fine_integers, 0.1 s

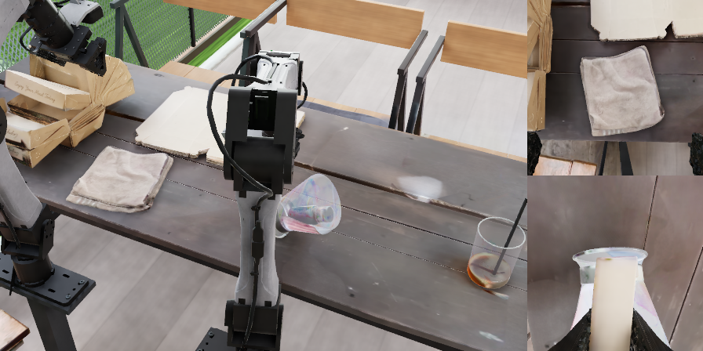R 320 -123 140, 5 2 -100, 100 8 6, 22. L 280 278 312, 48 1 -88, 0 -100 -1, 94. Camera -534 -495 877, 71 33 -62, 43 -90 0
32009,-12296,13971,21134,22868,789,2237,27996,27804,31241,-30378,62,-7746,9400

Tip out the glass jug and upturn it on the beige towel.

32763,-13565,14847,20615,21667,-91,0,27993,27800,31247,-30379,64,-7749,9400
